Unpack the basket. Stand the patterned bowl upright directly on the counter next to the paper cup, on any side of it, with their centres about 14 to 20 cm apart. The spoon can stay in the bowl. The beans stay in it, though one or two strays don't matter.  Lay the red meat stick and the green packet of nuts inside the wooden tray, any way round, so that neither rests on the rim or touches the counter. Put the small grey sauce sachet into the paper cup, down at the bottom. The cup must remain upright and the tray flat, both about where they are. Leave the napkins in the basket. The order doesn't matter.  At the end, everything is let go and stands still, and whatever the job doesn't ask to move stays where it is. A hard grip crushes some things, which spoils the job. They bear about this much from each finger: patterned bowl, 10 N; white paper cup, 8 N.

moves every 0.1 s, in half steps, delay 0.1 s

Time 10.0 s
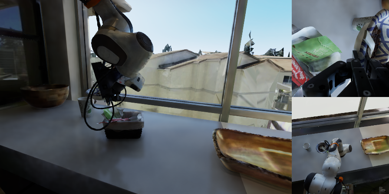C513 R449544415449563558460423549011e410433312

R401514504496494491500
R402518506496496491500
R404520507497498493500
R406524507497498493500
R408528508497498493500
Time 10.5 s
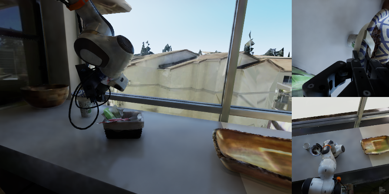C513 R433547419446565554455424547011e407432310

R410532508497498493500
R412536507500498492500
R416540507500498492500
R419546506500496492500
R421550504498496491500
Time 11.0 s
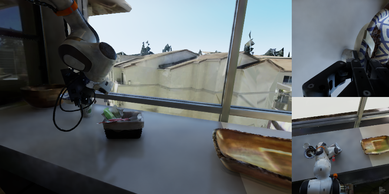C513 R415552423444565552455424546011e406432312

R423556505498496489500
R424558507498496489500
R426560508496494489500
R429562506496494489500
R435568508496494489500
